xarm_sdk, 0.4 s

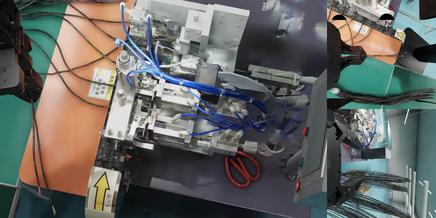R 271 -235 224, 96 13 -25, 13 -99 0, 108. L 343 441 48, -17 -18 -97, -58 82 -5, 3. Camera 164 41 1114, 25 13 -96, 46 -89 0
right.set_servo_cartesian([270.9, -235.1, 223.7, 179.3, -75.5, 8.4])
right.set_gripper_position(850)
left.set_servo_cartesian([343.2, 441.2, 48.4, -177.1, -14.1, -145.4])
left.set_gripper_position(26)

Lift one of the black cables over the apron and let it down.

left.set_servo_cartesian([346.0, 428.6, 18.9, -176.9, -12.1, -157.4])
left.set_gripper_position(0)
